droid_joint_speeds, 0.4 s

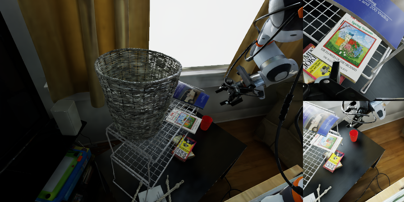R joints 13 35 -49 -125 81 103 16, 513 -147 388, 38 65 -66, 92 -35 18, 90. Camera 24 455 868, 73 -31 -61, -35 -94 5

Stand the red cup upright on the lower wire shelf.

[-0.26, 0.22, 0.16, 0.02, 0.30, -0.03, -0.04, 0.00]
